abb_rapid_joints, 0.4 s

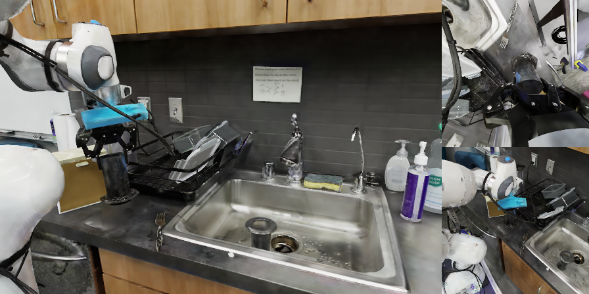R joints 40 -38 -21 -160 -12 131 -34, 343 136 161, 10 11 -99, -89 46 -4, 65. Camera -115 -497 422, 81 51 -29, 53 -85 -2
MoveAbsJ [40.0,-37.8,-21.1,-160.1,-12.2,131.3,-33.7], vmax, fine, tool0;
g_MoveTo 64.7;

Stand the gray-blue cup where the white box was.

MoveAbsJ [40.5,-40.9,-27.4,-164.9,-9.0,138.9,-39.6], vmax, fine, tool0;
g_MoveTo 24.6;
